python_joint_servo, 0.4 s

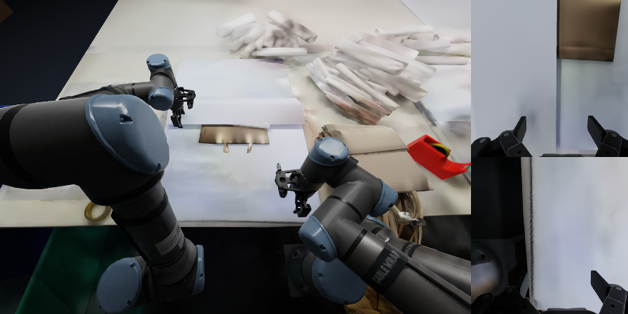R joints -50 -57 -145 -74 95 -50, 226 -236 99, -14 0 -99, 99 -2 -14, 88. L joints -82 -118 -93 -58 90 99, 647 239 66, 0 0 -100, -100 2 0, 87. Camera 74 -7 751, 47 -2 -88, -3 -100 1
right.servo_j([-0.881, -0.993, -2.535, -1.290, 1.657, -0.870])
right.gripper.move(0.088)
left.servo_j([-1.425, -2.068, -1.632, -1.015, 1.572, 1.729])
left.gripper.move(0.087)

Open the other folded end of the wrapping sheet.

left.servo_j([-1.426, -2.070, -1.630, -1.014, 1.573, 1.729])
left.gripper.move(0.048)
